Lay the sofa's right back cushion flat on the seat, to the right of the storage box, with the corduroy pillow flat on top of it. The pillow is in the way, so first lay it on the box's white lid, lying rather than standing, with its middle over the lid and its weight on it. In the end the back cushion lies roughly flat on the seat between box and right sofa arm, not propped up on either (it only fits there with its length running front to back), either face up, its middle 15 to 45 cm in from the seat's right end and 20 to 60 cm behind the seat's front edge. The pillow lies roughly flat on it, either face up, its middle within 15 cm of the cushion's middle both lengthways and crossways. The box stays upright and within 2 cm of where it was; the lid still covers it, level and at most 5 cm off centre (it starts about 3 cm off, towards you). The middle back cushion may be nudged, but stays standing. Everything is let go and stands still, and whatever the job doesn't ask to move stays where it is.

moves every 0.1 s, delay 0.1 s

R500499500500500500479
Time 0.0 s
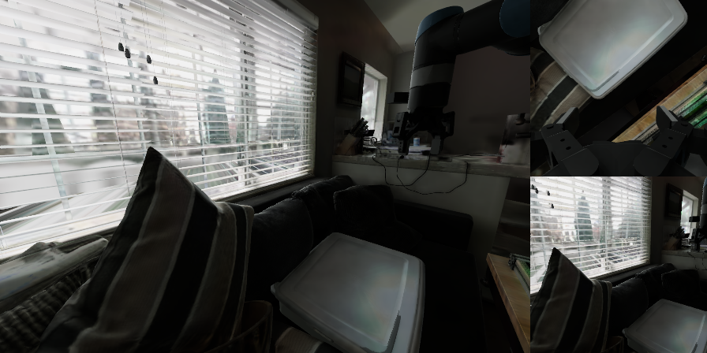C512 R602515370499600500599501512085

R500498500500500500479
R500498500500500500479
hold
R500499499500500500486
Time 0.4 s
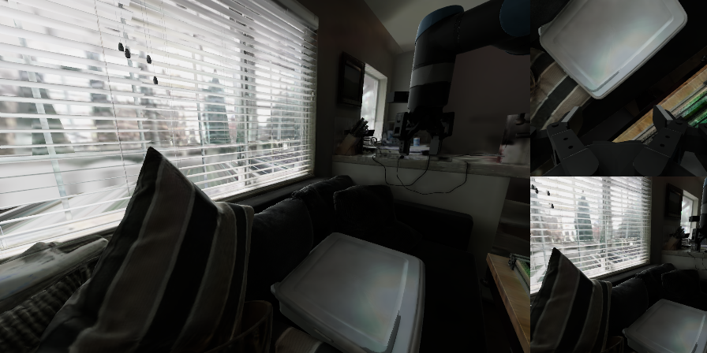C512 R602515370499600500599501512071

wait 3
R500499503
R498495513500502500500
R495490530501505499500
R492484551501508499500
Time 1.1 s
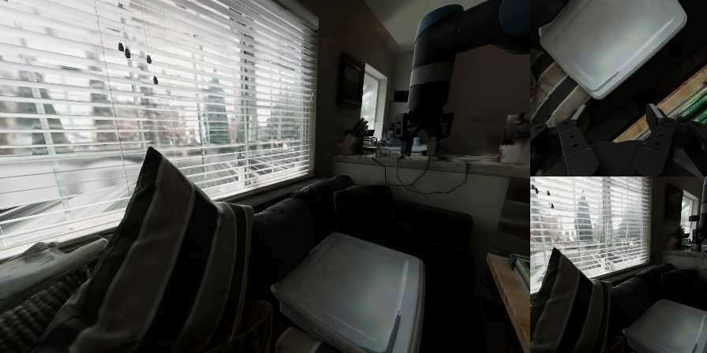C512 R602514371499600500599501512064

R490480574502511498500
R488477597502514498500
R488478620503517497500
R491484599503514498500
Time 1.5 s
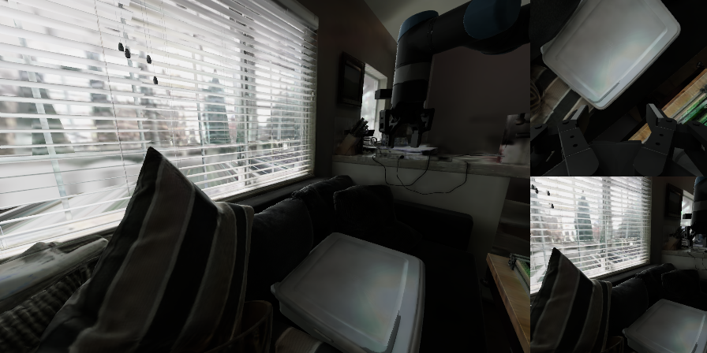C512 R599509387501600501600499504064

R493489614503516497500
R496496629504518497500
R498499606503515498500
R502506626503517498500
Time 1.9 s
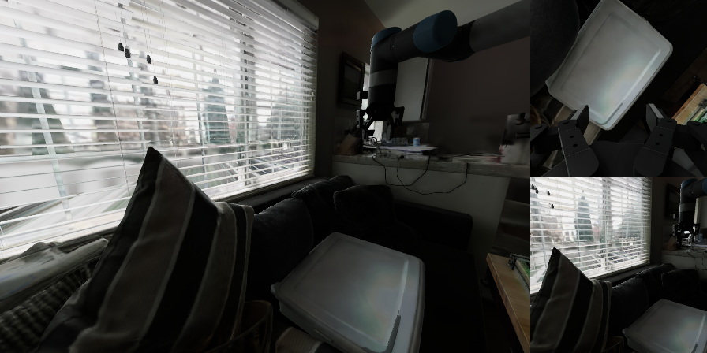C512 R597506414503600503600497491064

R507517642504519497500
R508516616503516498500
R514528633504518497500
R512524598503514498500
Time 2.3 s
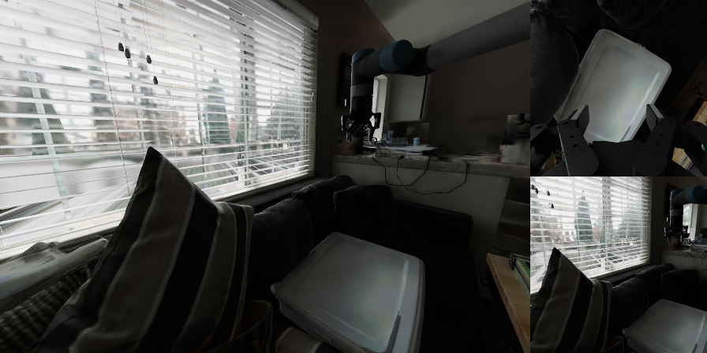C512 R598507444506600506597496476064

R519537617503517498500
R527551632504519497500
R524545609503516498500
R533559620503518497500
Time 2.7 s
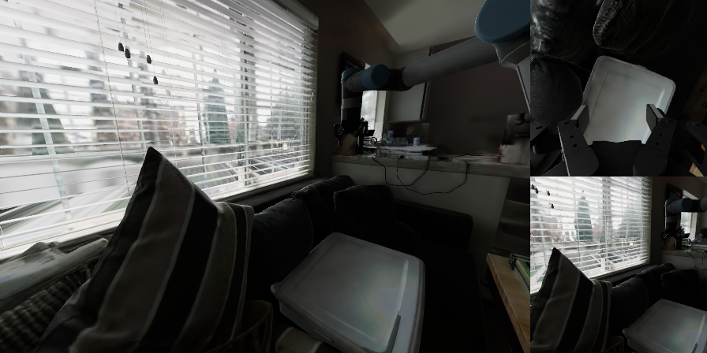C512 R601515471508599507593495463064

R526547588502514498500
R534560598503516498500
R542574604504518497500
R536563584503515498500
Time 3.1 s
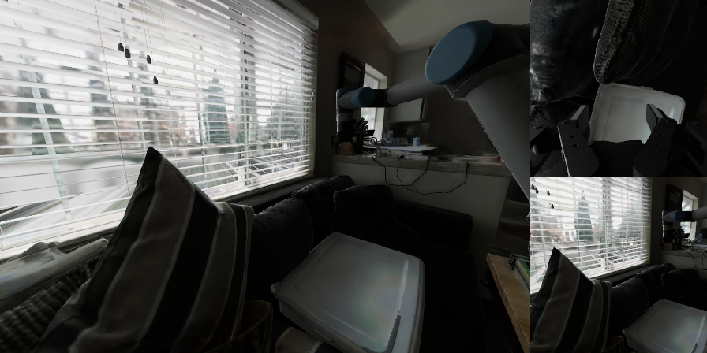C512 R608527496511599508587494451064

R543574588503516497500
R548580585503516498500
R539566565503513498500
R542571563503513498500
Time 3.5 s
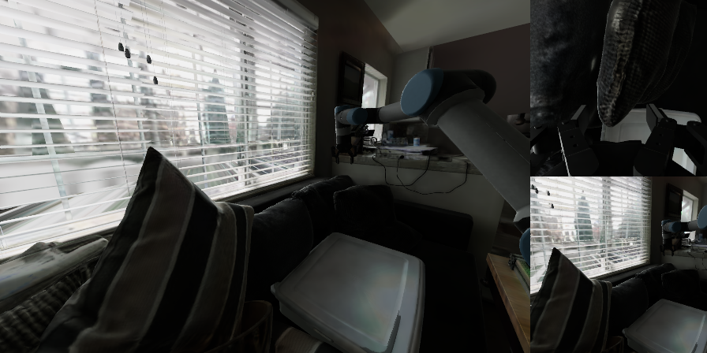C512 R617543517515598509580494440064

R543571557503513498500
R542571552503513498500
R539564544502511498500
R531551533502509499500
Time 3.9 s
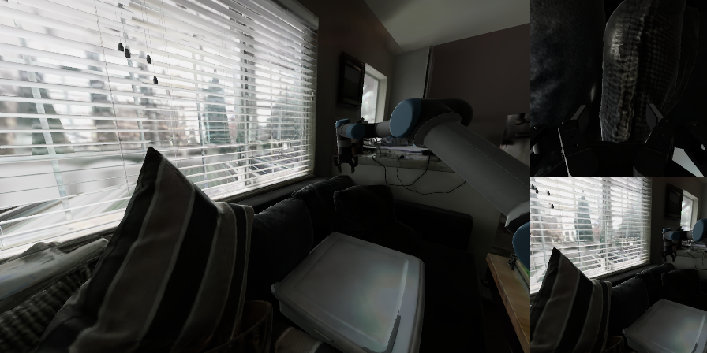C512 R627559531517598510573494432064

R522535521501506499500
R514523512501504500500
R508514506
R505509503
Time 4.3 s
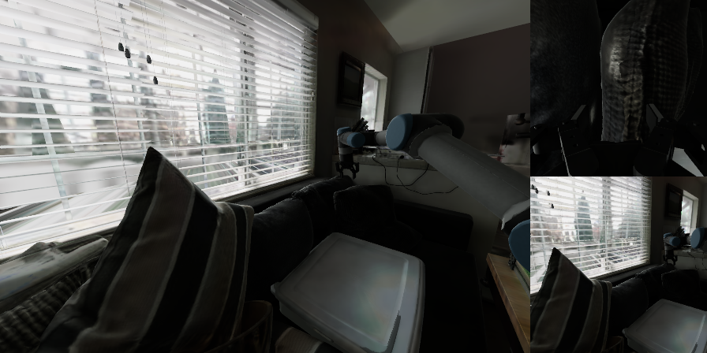C512 R632568537518598511569495428064

R504507502
R503506501
R503506501
R502504500
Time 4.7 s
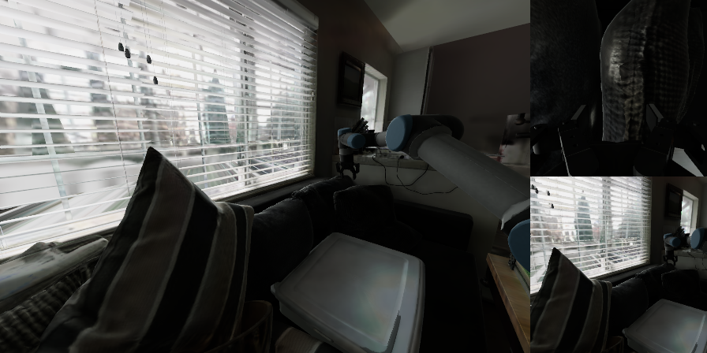C512 R633569538518598511568495427064

R501503500
hold
hold
hold
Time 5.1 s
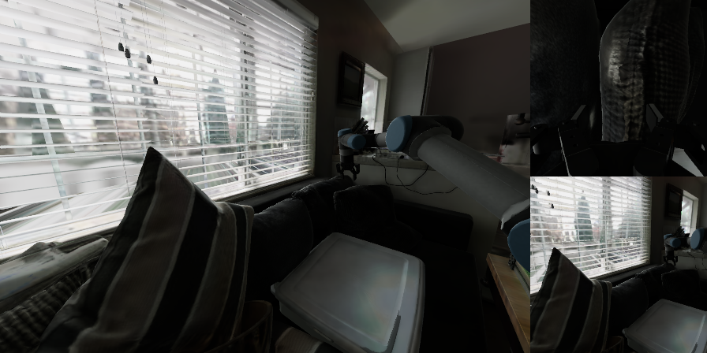C512 R633570538518598511568495427064

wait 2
R506523503499501500500
R518568508499503500500
R524591509500504500500
R522581508500504500500
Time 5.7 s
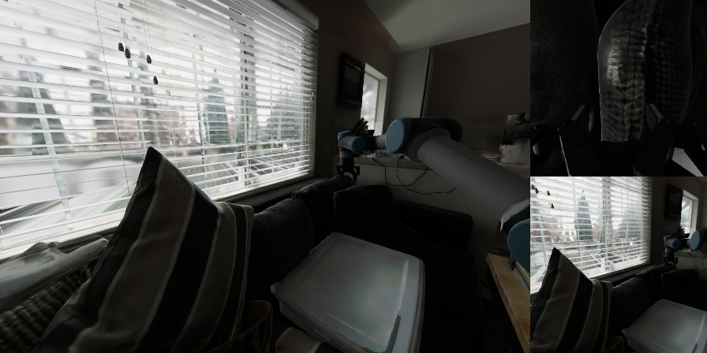C512 R635576539518598510567495426064

R516559504
R509534502
R505518500
R503509500
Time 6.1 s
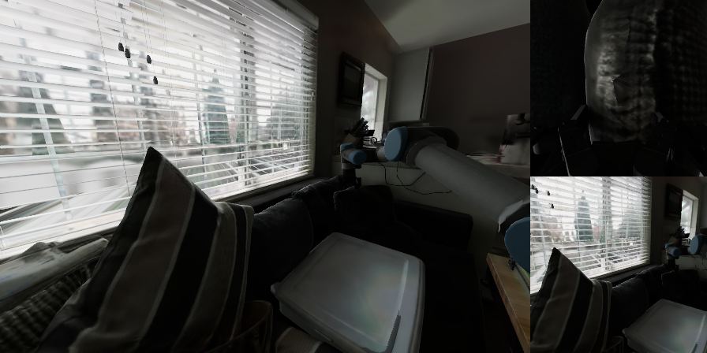C512 R639592541519598510566495425064

R502505500
R501502500
hold
hold
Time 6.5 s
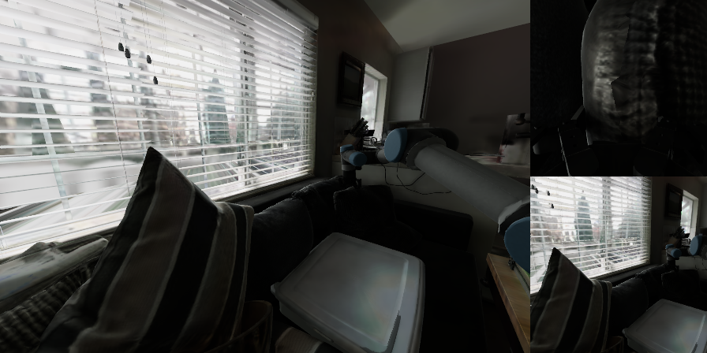C512 R639594541519598510565495424064

hold
R500500500500500499460
R500501500500500499460
R500501500500500500460
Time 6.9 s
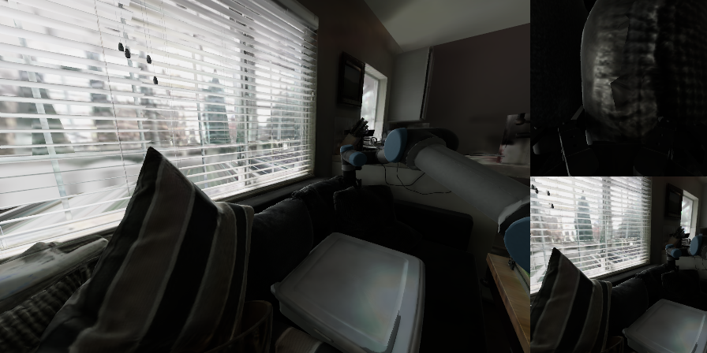C512 R640594540519598509565495424064

hold
R499500500500500500460
R499500500500499500460
R499500500500499500460
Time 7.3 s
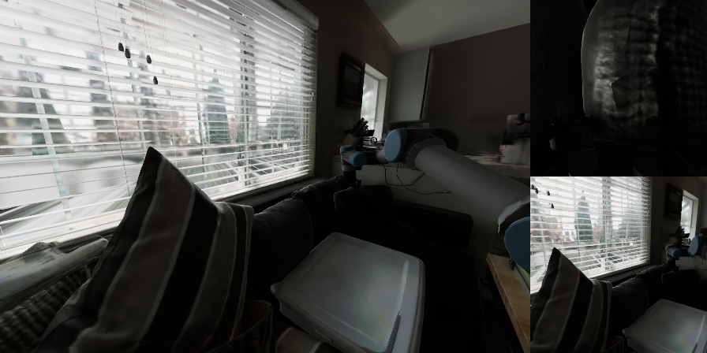C512 R640594541519598509565495424042

R499500500500500500460
R499500500500500500460
R502495498
R509483493501500501490
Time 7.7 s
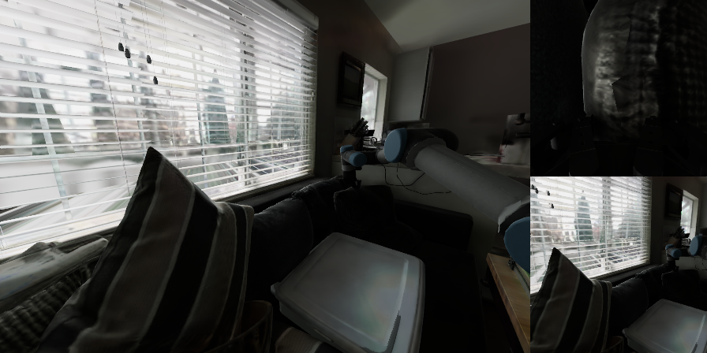C512 R640594541519598510565495424041

R519467485
R530448475502500502490
R539433464503500503490
R543424455504500503490
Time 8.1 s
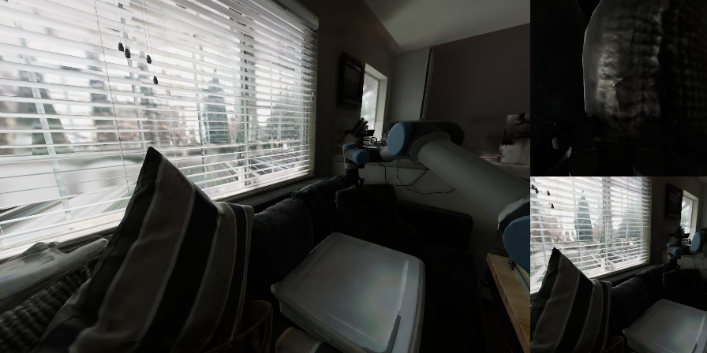C512 R644589537518598510565495424038

R542424449505500504463
R537431449505499503465
R528444457505499503468
R518460470504499502470
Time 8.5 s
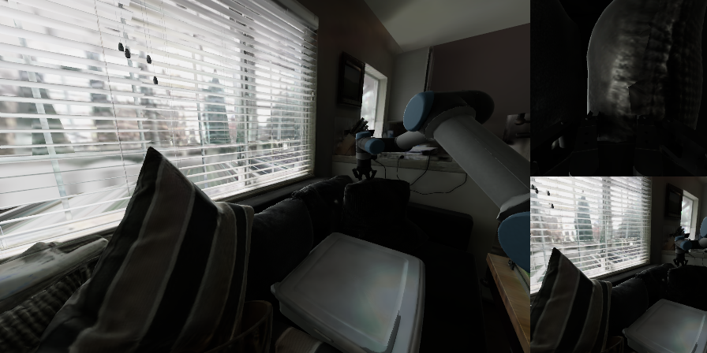C512 R654574526516598512565499424030

R510472482503500501470
R505481491502500500471
R502485497
R501487500
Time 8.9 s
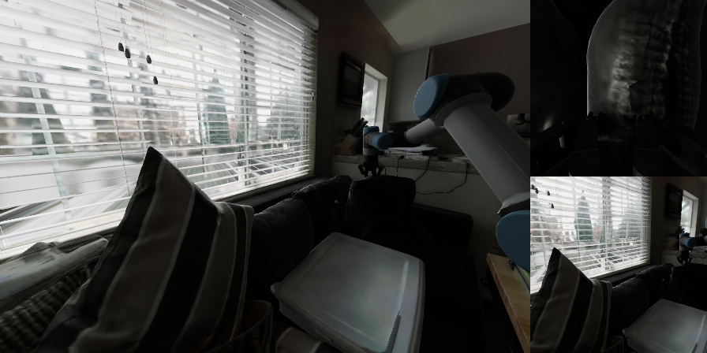C512 R657568520514598513565501424029

R501488501
R500490501
R500492501
R500495501
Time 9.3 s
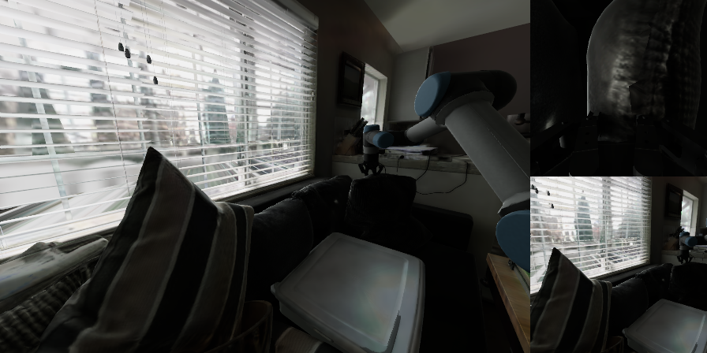C512 R657566520515598514565501424029

hold
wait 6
R500502500
R500503500
R500503499
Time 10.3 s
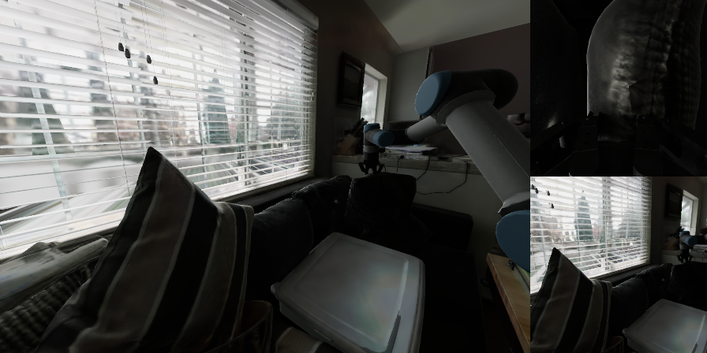C512 R657565520515598515565501424029

R501487500501501501490
R504444498502504502490
R507386492505508503490
R507391492505507503490
R509347480506510504490
R507380481505508503490
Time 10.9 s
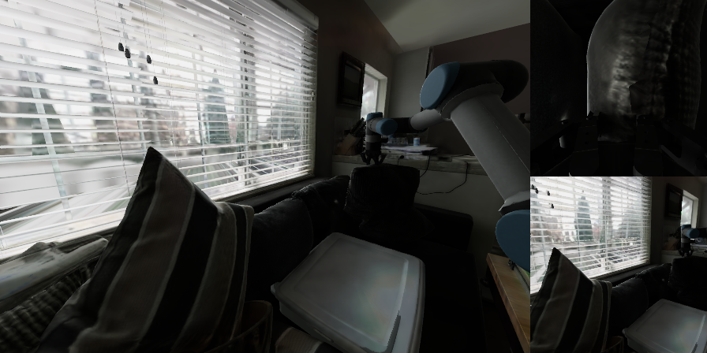C512 R658547519514598516562504422029

R507353467506510504490
R505386472505508503490
R505375461506509504490
R504391462505508503490
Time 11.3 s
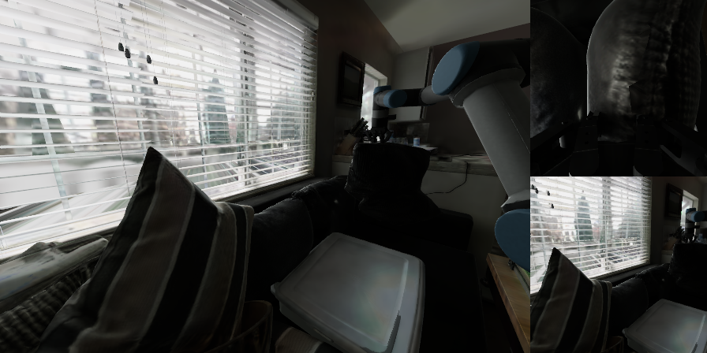C512 R660516514512597519556509418029

R503417469504506503490
R502444478503504502490
R501467487
R501481493
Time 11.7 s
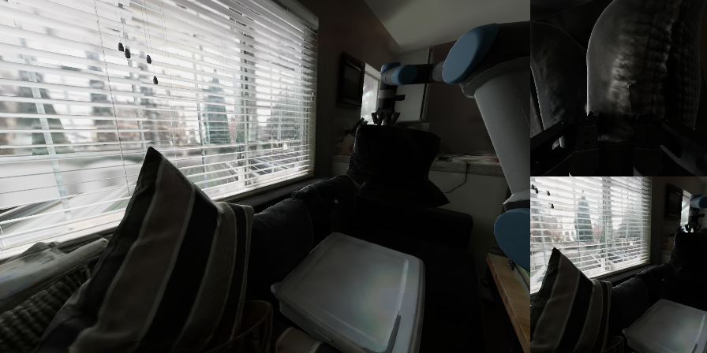C512 R660496506511597521551513415029

R501488496
R501492497
R501494498
R500496499
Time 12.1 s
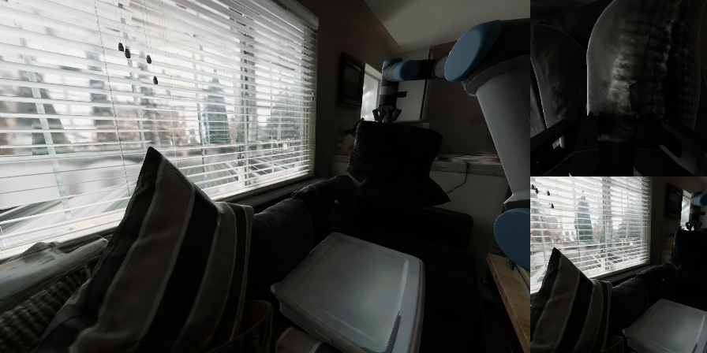C512 R661493505511597522551514415029

hold
hold
hold
hold
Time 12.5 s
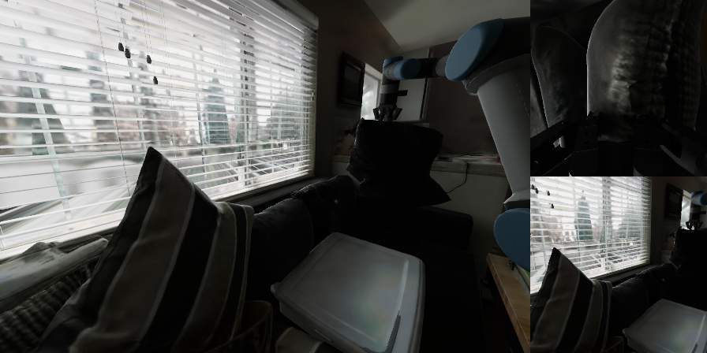C512 R661492505511597522550514415029

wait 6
R499502500
R495504498499501499490
R489506496499503499490
R481510492499505498490
R473513487498508497490
R465516482498511496490
R458518477499513496490
